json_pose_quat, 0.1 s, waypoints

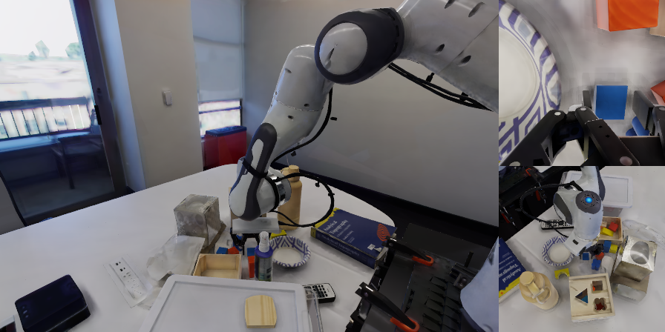R 588 3 19, 0 0 -100, 73 68 0, 47. Camera 153 514 590, 61 -71 -36, -76 -65 -1
{"arm": {"position": [0.588, 0.003, 0.019], "rotation": [0.000, 0.399, 0.917, 0.001], "gripper": 0.047}}

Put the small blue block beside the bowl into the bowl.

{"arm": {"position": [0.587, 0.003, 0.019], "rotation": [0.001, 0.397, 0.918, 0.001], "gripper": 0.008}}
